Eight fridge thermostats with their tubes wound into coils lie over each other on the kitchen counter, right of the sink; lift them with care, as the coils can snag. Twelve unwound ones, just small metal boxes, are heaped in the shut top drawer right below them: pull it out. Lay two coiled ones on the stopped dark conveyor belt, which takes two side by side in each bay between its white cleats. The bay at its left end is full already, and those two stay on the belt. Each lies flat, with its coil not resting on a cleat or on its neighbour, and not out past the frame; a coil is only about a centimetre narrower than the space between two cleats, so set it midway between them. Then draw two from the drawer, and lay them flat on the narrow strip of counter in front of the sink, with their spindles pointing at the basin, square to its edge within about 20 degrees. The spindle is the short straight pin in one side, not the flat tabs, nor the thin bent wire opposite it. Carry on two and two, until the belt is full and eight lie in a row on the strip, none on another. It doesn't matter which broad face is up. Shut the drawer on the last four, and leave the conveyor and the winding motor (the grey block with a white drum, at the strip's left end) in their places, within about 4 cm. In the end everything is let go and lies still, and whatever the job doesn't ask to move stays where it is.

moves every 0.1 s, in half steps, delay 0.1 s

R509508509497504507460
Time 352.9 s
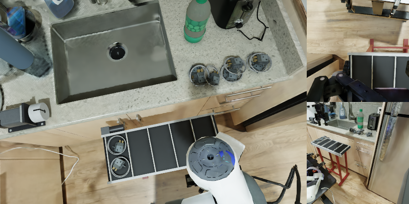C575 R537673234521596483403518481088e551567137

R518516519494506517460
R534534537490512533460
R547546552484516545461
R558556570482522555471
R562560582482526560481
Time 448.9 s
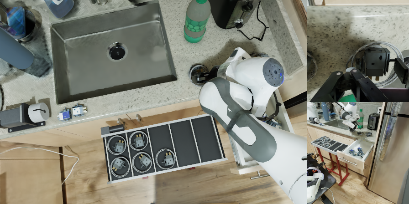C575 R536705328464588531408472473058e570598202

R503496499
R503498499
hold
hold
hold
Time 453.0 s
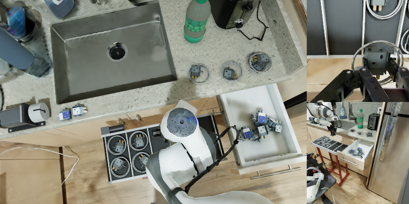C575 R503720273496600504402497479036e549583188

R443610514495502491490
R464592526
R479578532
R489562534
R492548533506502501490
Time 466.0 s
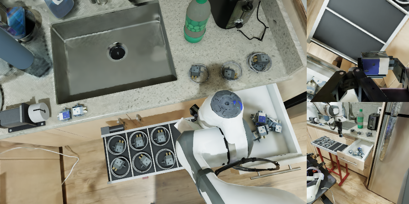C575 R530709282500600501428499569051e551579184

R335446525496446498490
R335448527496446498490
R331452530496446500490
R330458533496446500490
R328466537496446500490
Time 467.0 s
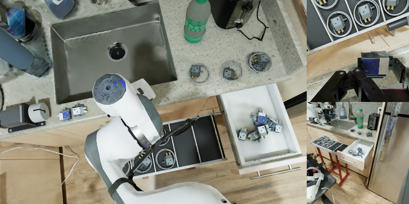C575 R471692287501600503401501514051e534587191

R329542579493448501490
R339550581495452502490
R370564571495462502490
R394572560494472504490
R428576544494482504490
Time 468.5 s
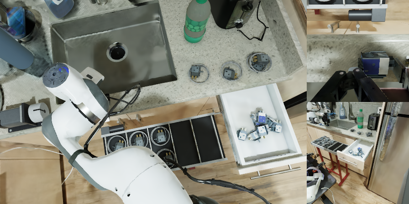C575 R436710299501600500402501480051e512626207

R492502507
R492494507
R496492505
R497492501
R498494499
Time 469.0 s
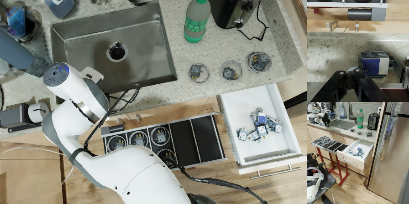C575 R435710300501600500402501479051e511629207

hold
R500500496
R500502496
R500502496
hold
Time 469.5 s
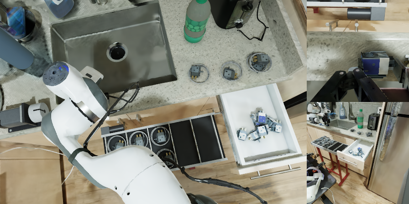C575 R434710300500600500402500479051e511629207

hold
hold
hold
hold
hold
hold
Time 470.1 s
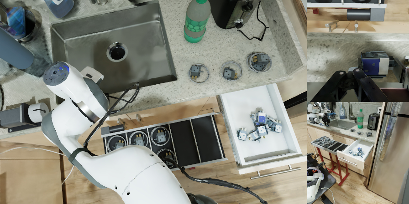C575 R434710300500600500402500479051e511629207

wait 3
R502502501
R502506501
R503508499
R502508501
R502506501
hold
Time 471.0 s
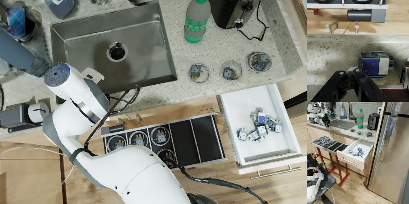C575 R435712299501600500402500479051e511629207

R502502501500500500514
R502502501500500500509
R502502501500500500509
hold
R500480500
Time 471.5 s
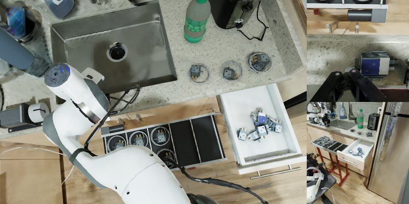C575 R435712299501600500402501479060e511628207

R499458502
R519432497500502500500
R537414490
R586430475496506498492
R625454462495508498492
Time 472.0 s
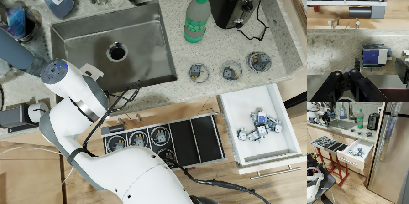C575 R438702301500600502402500480058e515621206

R656478449496510498494
R674492440496510498500
R681498430496510498500
R679500424496508498500
R673500433498508499500
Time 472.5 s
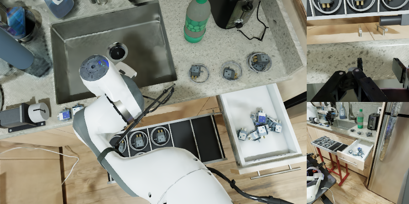C575 R469701297501600500401501488052e532600201

R669498442500508500500
R665502455502508501500
R662504467502508501500
R658508479502506501500
R654510488502506501500
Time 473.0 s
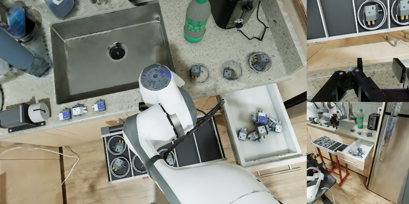C575 R504703292501600499400501496052e546587193

R650512497501506503500
R648514503501506503500
R648514507504506502500
R646514511504506502500
R644514512504506502500
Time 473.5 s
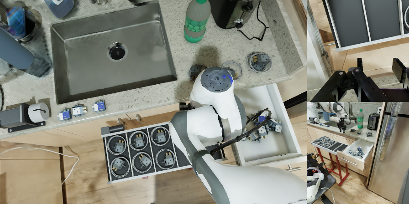C575 R535707292501600499400501503052e554584190

R643514514502506501500
R643514518502506501500
R641516522501506503500
R642522526503504503500
R643526533503504503500
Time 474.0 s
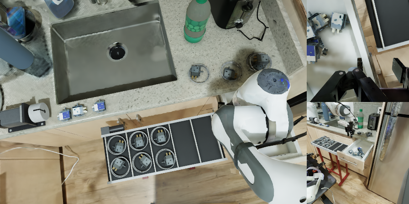C575 R571710291501600499401502511052e564585190

R640528541503504503500
R633530544501504503500
R613528546501504503500
R593526546
R562520543501500503500
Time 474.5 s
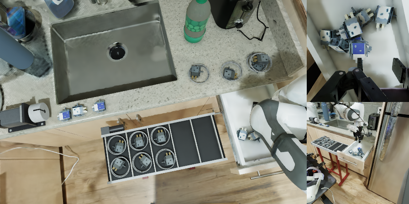C575 R597714292501600499401501517052e572588192

R538514541
R514510537
R498506534
R489504530
R488504527
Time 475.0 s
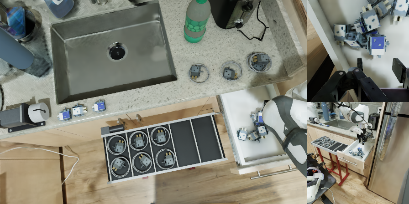C575 R606716294501600501402501518052e576592195

R486502527
R489502526
R491500520
R496498514
R499498506
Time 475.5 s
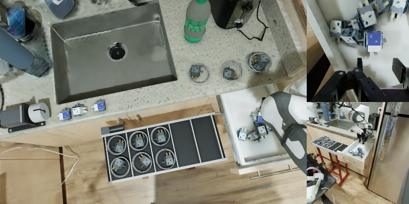C575 R604717297500600500401500517052e576593196

hold
hold
hold
R500498496
R500498496
R500498496
R500498496
R500498496
R500498496
R500498496
R500498496
R500498496
R500498496
R500498496
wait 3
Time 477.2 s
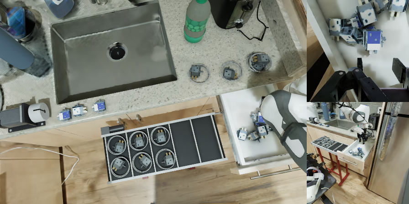C575 R604717297500600500401500516052e576594197

hold
hold
hold
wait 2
R502504496500500500506
R500506491500500500506
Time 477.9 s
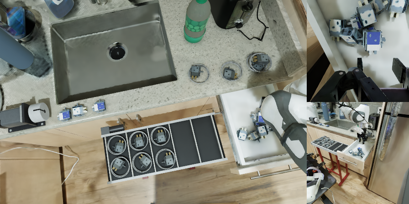C575 R604716297500600500401500516054e576593196

R497516477
R495526467
R497540472
R498552479503498499500
R501558492
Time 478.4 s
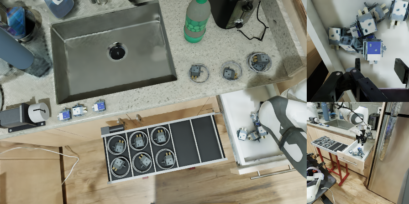C575 R603720292500600498401500516058e576593196

R502564501
R505564509
R505560513
R507548514
R508534517
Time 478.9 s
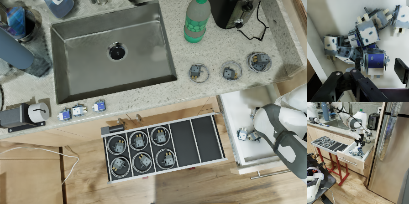C575 R602729290499600498401499517058e577595198

R508522517
R508514517
R510512517
R508512517
R508512517
